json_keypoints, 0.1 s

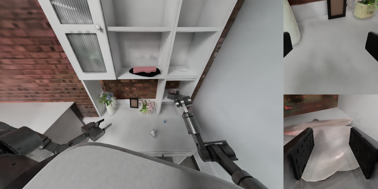R 829 -181 286, 93 -14 -35, -15 -99 0, 42. L 398 443 142, 91 -24 -35, -26 -97 0, 94. Base. Head 14 37. Camera 54 14 803, 77 20 -60, 25 -97 0
{"right": {"points": [717.2, -165.2, 327.4, 833.1, -150.7, 286.0, 824.1, -212.2, 285.8]}, "left": {"points": [289.7, 471.8, 183.6, 383.7, 388.0, 141.5, 413.1, 497.9, 141.9]}, "base": [0.0, 0.0, 0.000], "head": [0.249, 0.648]}

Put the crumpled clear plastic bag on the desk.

{"right": {"points": [708.1, -165.5, 327.4, 824.2, -152.6, 285.8, 814.3, -213.8, 285.6]}, "left": {"points": [289.5, 471.9, 183.4, 383.5, 388.1, 141.3, 412.8, 498.1, 141.6]}, "base": [-0.1, 0.0, 0.000], "head": [0.247, 0.648]}
